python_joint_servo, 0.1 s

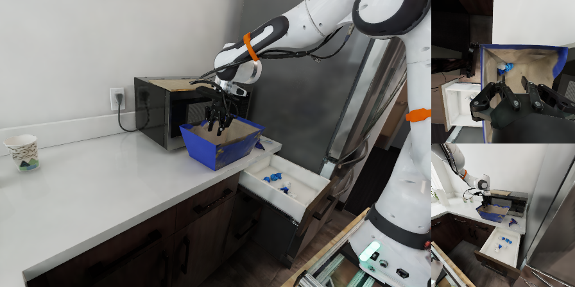R joints 18 23 -8 -106 13 129 80, 622 143 161, -4 12 -99, 98 21 -1, 49. Camera -27 661 496, 70 -57 -43, -58 -80 13
arm.servo_j([0.315, 0.397, -0.140, -1.847, 0.220, 2.249, 1.395])
arm.gripper.move(0.049)

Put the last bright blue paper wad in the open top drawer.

arm.servo_j([0.307, 0.554, -0.111, -1.826, 0.248, 2.395, 1.380])
